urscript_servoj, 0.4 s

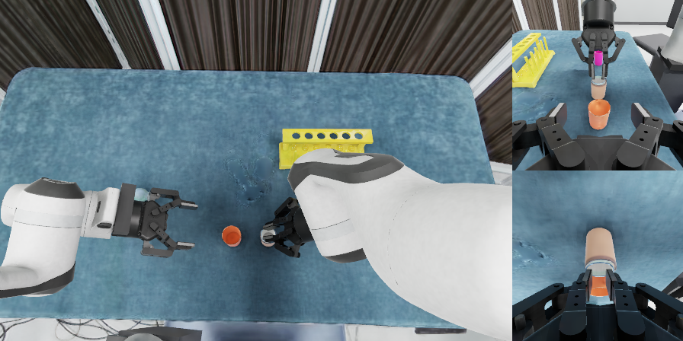R joints 19 4 7 -157 87 143 -15, 311 -8 78, -6 64 -76, -100 -8 0, 19. L joints -5 -1 27 -163 -66 111 116, 296 165 137, 8 -89 -45, -100 -9 1, 75. Camera 137 -2 859, 38 5 -92, 10 -99 -1
servoj([0.3239, 0.0736, 0.1234, -2.7389, 1.5180, 2.5023, -0.2575]) # right
rq_move(199) # right
servoj([-0.0929, -0.0210, 0.4724, -2.8510, -1.1442, 1.9363, 2.0291]) # left
rq_move(30) # left

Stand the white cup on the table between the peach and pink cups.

servoj([0.3270, -0.0799, 0.1220, -2.8066, 1.4154, 2.4768, -0.1196]) # right
rq_move(198) # right
rq_move(31) # left
